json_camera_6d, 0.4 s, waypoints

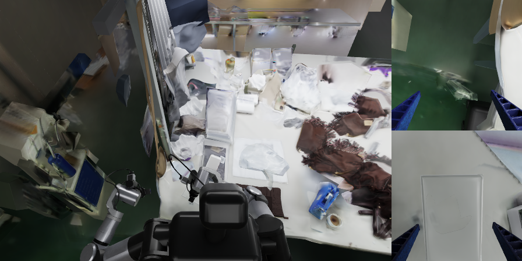R -5 383 1334, -20 46 87, 47 -73 49, 103. L -340 378 1265, -5 23 97, 98 -19 10, 102. Camera 1356, -3 -57 -82
{"right": {"position": [-0.005, 0.383, 1.334], "rotation": [-0.861, -0.504, 0.064, 0.466, -0.734, 0.494], "gripper": 0.103}, "left": {"position": [-0.340, 0.378, 1.265], "rotation": [-0.206, -0.954, 0.217, 0.977, -0.189, 0.096], "gripper": 0.102}}

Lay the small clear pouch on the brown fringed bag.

{"right": {"position": [-0.003, 0.399, 1.346], "rotation": [-0.858, -0.510, 0.068, 0.473, -0.731, 0.492], "gripper": 0.103}, "left": {"position": [-0.340, 0.378, 1.265], "rotation": [-0.205, -0.954, 0.216, 0.977, -0.189, 0.096], "gripper": 0.103}}
